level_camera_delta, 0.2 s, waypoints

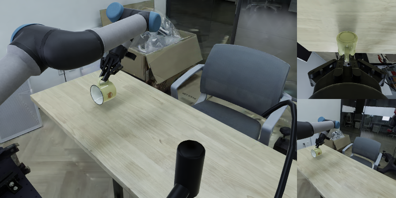R -197 535 1025, -46 73 -50, 74 0 -68, 15. Camera 689, 0 54 84, 100 0 0

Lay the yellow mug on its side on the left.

R499504499499501500485
